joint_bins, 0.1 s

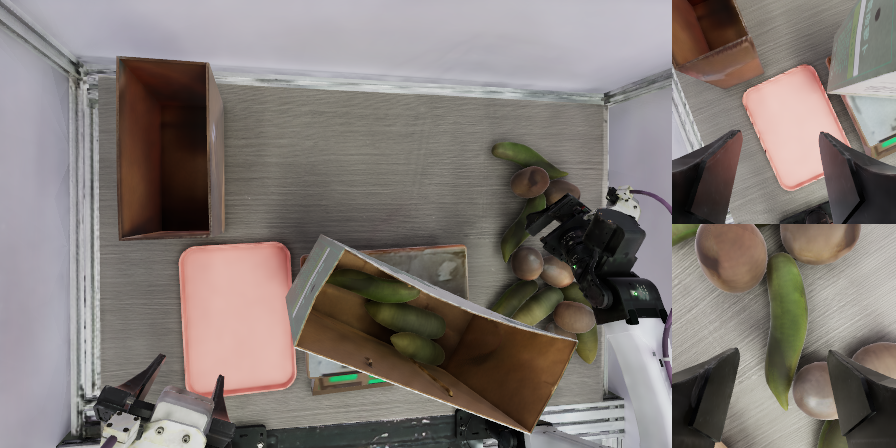R joints -2 106 82 -34 20 27, 439 -356 107, 49 -34 -80, -57 -83 0, 73. L joints 7 78 114 -79 23 20, 283 290 381, 71 -29 -64, -38 -93 0, 65. Camera 455 204 852, -1 -17 -99, 0 -99 17

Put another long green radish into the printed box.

128 128 127 129 127 128 213 128 128 128 128 128 128 189
